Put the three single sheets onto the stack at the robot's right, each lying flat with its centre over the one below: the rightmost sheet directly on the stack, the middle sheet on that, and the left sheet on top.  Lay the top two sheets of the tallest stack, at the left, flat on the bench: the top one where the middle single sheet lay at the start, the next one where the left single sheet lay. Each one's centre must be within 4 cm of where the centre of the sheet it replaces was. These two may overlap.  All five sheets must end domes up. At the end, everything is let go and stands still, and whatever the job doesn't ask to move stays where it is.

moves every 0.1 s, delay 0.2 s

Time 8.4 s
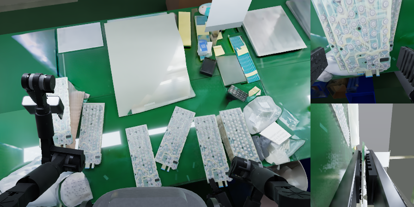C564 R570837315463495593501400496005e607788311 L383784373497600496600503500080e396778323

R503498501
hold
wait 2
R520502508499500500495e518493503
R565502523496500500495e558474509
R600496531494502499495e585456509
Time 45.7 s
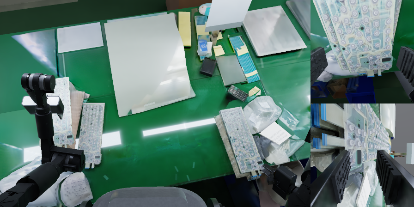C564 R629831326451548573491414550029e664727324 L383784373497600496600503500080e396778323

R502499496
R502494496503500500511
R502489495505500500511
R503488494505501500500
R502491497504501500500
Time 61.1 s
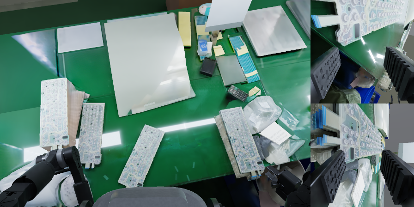C564 R631826323451542576491411544039e667728320 L478849302544561566523421557050e409775325

L500496500
hold
hold
hold
hold
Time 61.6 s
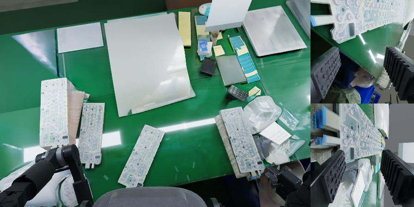C564 R631826323451542576491411544039e667728320 L478846302543562566523422558050e408772328

L497502518e498487512
L488502558501499502500e494456535
L479495591503497504500e492432548
L481489580503497503500e493439538
L491490540503498501500e496470516
L498495512
hold
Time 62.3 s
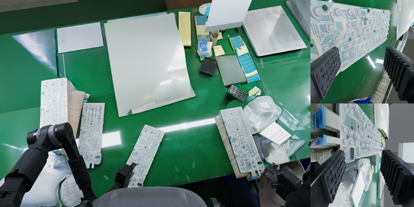C564 R631826323451542576491411544039e667728320 L471844332539561569525421556049e405751342

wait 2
L496504516e498491504
L487511555501499502500e494471513
L478509587503497504500e491456518
L480500577504496503500e492462514
L490496537503498502500e496482506
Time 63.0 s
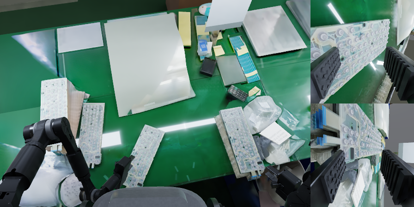C564 R631826323451542576491411544039e667728320 L468849345537563568525423558049e404745345

L498497509
hold
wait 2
L501506499
L502512497
L503513495500501500500
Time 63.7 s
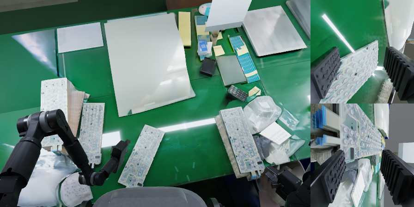C564 R631826323451542576491411544039e667728320 L463848360533561572526421556049e402737348

L503509496e493511497
L503505498e491509498
L502505499
L505503499
L508501498
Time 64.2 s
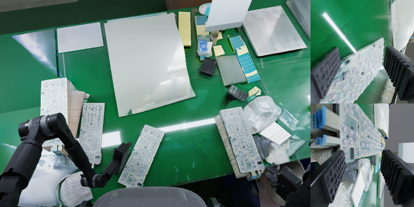C564 R631826323451542576491411544039e667728320 L465852359534561571526421556049e402741346

L512500497
L514500496e502507497
L515500495e502507497
L513501496
L512500497
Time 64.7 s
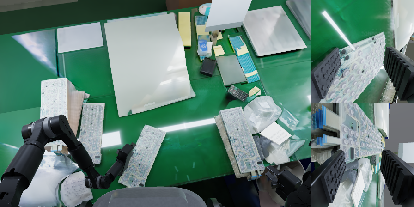C564 R631826323451542576491411544039e667728320 L470853358534562571527421556049e404743345

L513500496
L514500496
L514500496
L515499496
L513500496e502507497
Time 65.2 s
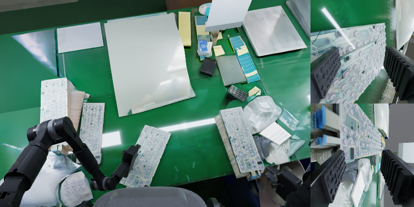C564 R631826323451542576491411544039e667728320 L476853356534562571526422556049e407746344

L513500496e501508497
L513500495
L514500496
L515500496
L513500496
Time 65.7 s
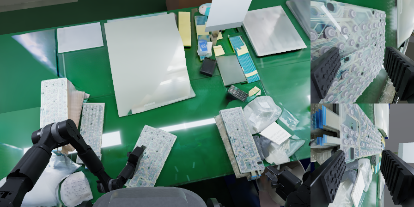C564 R631826323451542576491411544039e667728320 L483853354534562571526421556049e410748342

L513500496
L514500496e501509496
L514500496e500510495
L511501496
L512500496
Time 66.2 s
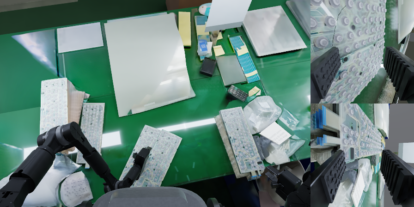C564 R631826323451542576491411544039e667728320 L491853353534562571527421556049e414751341

L508500498
L507500498e497507497
L508500498e496509496
L508501497
L507501498
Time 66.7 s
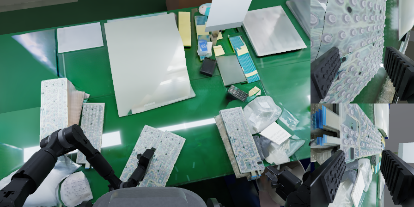C564 R631826323451542576491411544039e667728320 L496853351534562571527421556049e416754339

L506500498
L506499498
L506500498e495509497
L506500498e493510496
L503501498
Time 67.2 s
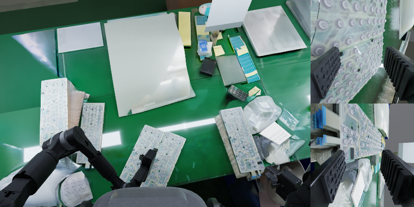C564 R631826323451542576491411544039e667728320 L499853351534562571527421556049e417756338

L503501499
L504500499
L503500499
L505496498e495505498
L508491498e496505498
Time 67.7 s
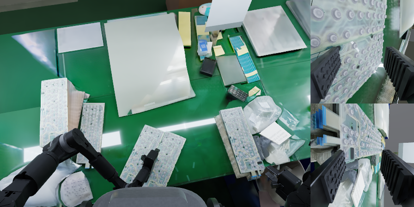C564 R631826323451542576491411544039e667728320 L501853350534562571526421556049e416759336

L505495498
L501499499
hold
hold
hold
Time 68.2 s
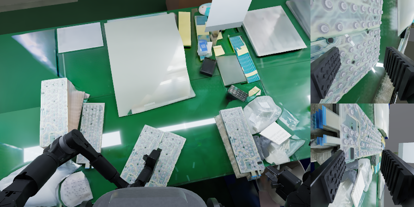C564 R631826323451542576491411544039e667728320 L503851350534562571526421556049e416760335

L501504500
L501508500
L501507500
L500505499
L500504499e493509496
L500504500e492510496
L499504502
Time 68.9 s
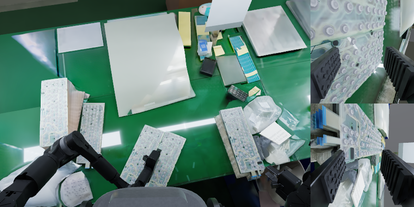C564 R631826323451542576491411544039e667728320 L503853350534561571527421555049e416762334

L501501503
L504500508
L506500512
L507500513e498502499
L506500513e497503499
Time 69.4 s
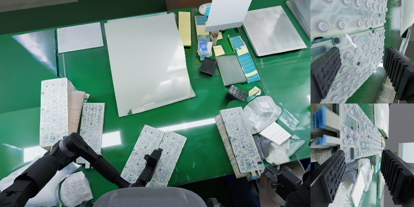C564 R631826323451542576491411544039e667728320 L505854352534561571527421555048e415764333

L503501507
L503500507
L506500511
L506499513
L506499513
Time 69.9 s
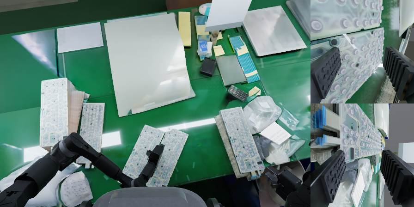C564 R631826323451542576491411544039e667728320 L508854358534561571527421555048e415764333

L506500511
L506500511
L506499512
L506499513
L506500513
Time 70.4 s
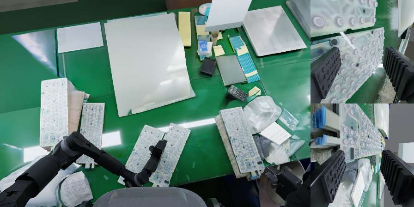C564 R631826323451542576491411544039e667728320 L511854364534561571526421556048e417762334

L506500511
L506500511
L506500512
L506499513
L506499513
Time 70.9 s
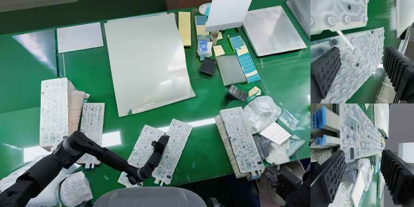C564 R631826323451542576491411544039e667728320 L514854370534561571526421555048e419761334

L506499511
L506500511
L507500512
L506499512
L506499511
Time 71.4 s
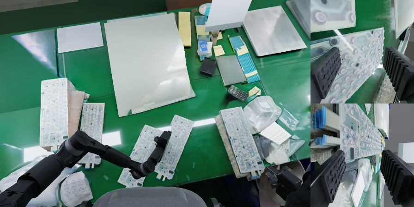C564 R631826323451542576491411544039e667728320 L517854376534561571526421556048e422760334

L505500511
L504500507
L503499506
L504500506
L504500507
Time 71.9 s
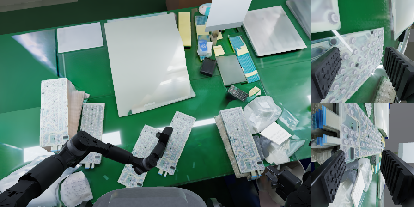C564 R631826323451542576491411544039e667728320 L519854381534561571526421556048e424760333

L503500506
L503500506
L503500505
L503500504
L502500504
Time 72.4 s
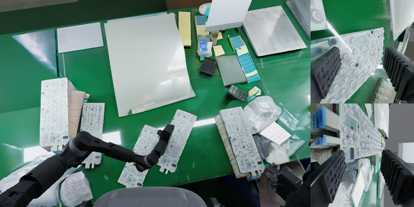C564 R631826323451542576491411544039e667728320 L521854384534561571526421555048e426759333

L502500503
L502500503
L502500503
L501500503
L501500502
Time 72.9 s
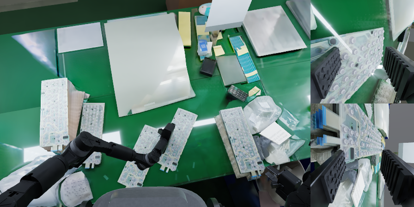C564 R631826323451542576491411544039e667728320 L522854386534561571526421555048e427759333

L500495501
L500490500
L500493500
L500497501e501494503
Le502495502
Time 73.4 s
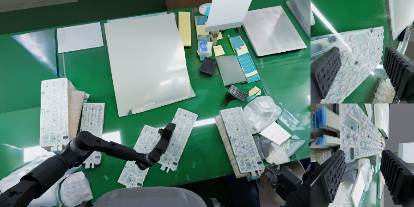C564 R631826323451542576491411544039e667728320 L523853386534562571526422556048e427758333

hold
hold
hold
L500498498e499497502
L498491490501500499500e497492506
L495482480502501498500e495485510
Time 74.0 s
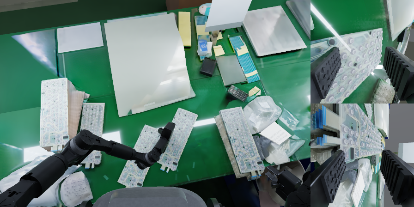C564 R631826323451542576491411544039e667728320 L522853386534562571527422556049e427755335

L490478472502502498500e493478514
L480476467502501498500e493474515
L471476467503501499500e492472515
L465479469e492472514
L464482473501500500500e493474512
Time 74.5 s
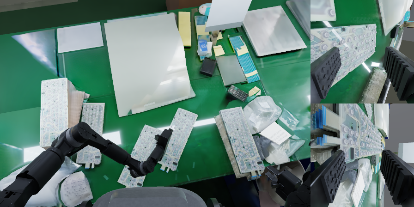C564 R631826323451542576491411544039e667728320 L516842372536558573523419553049e424748339

L468486479e495480508
L479491488501500501500e497487505
L492496497e499495502
hold
hold
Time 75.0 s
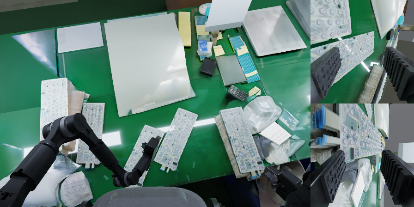C564 R631826323451542576491411544039e667728320 L502835361536556574524417551049e422737344

hold
hold
hold
hold
hold
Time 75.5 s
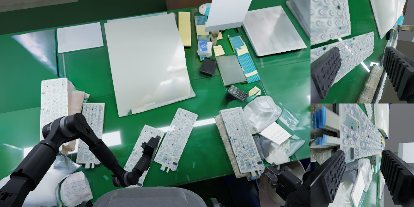C564 R631826323451542576491411544039e667728320 L502835361536556574524417551049e422737344

hold
hold
hold
hold
hold
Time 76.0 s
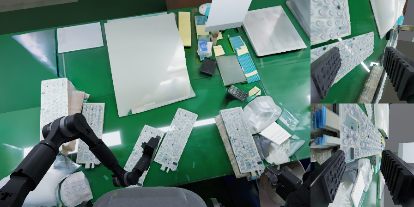C564 R631826323451542576491411544039e667728320 L502835362536556574524417551049e422737344

hold
hold
hold
hold
hold
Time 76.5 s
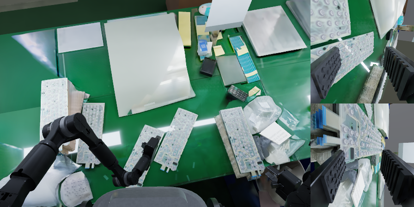C564 R631826323451542576491411544039e667728320 L502835362536556574524417551049e422737344

done
